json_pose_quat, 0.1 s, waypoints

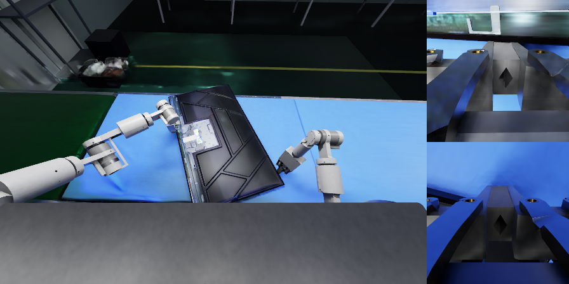R 400 -390 22, -3 -1 -100, -83 -56 3, 0. L 693 273 21, 28 11 -96, -91 -28 -30, 0. Base. Camera 108 -1 841, 51 0 -86, 0 -100 0
{"right": {"position": [0.400, -0.390, 0.022], "rotation": [0.012, 0.882, -0.471, -0.013], "gripper": 0.000}, "left": {"position": [0.693, 0.273, 0.021], "rotation": [0.127, -0.796, 0.586, -0.080], "gripper": 0.000}, "base": [0.000, 0.000, 0.000]}

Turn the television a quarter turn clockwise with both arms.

{"right": {"position": [0.397, -0.387, 0.022], "rotation": [0.007, 0.883, -0.470, -0.010]}, "left": {"position": [0.695, 0.267, 0.021], "rotation": [0.124, -0.796, 0.587, -0.080]}, "base": [0.000, 0.000, -0.002]}
